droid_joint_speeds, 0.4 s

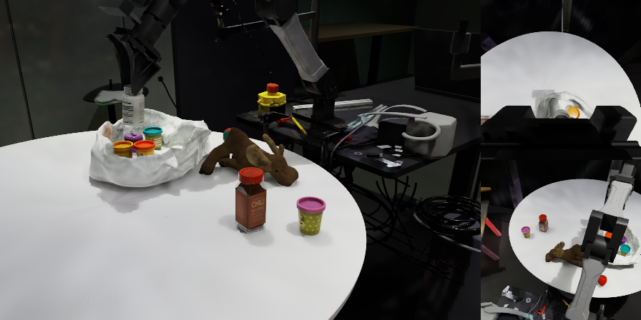R joints -5 128 125 -45 -7 -8, 562 -30 202, 68 7 -73, 11 -99 0, 36. Camera 918 874 414, -54 -76 -37, -82 58 0

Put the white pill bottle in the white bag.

[0.03, 0.15, -0.32, 0.54, 0.01, -0.02, 1.00]
